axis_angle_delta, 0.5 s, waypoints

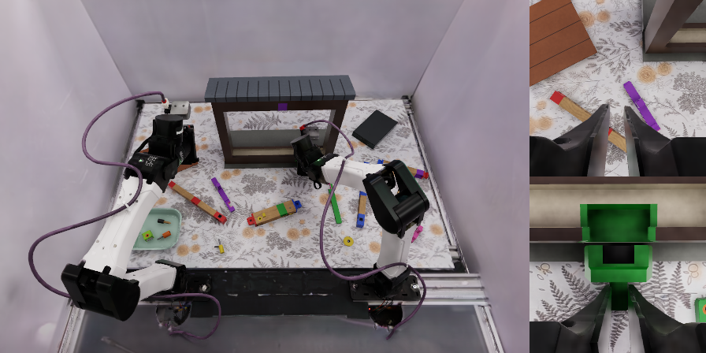R 405 -100 43, 70 0 -71, 0 -100 0, 14. L 330 251 259, 81 -1 -58, -1 -100 1, 14. Camera -179 23 949, 51 2 -86, 0 -100 -2

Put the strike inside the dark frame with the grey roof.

right position: 0.2 0.0 0.2; rotation: 0.38 0.92 -0.07 0.2; gripper: 0.0
left position: 0.0 0.0 0.0; rotation: 0.27 0.95 0.18 0.5; gripper: 1.4
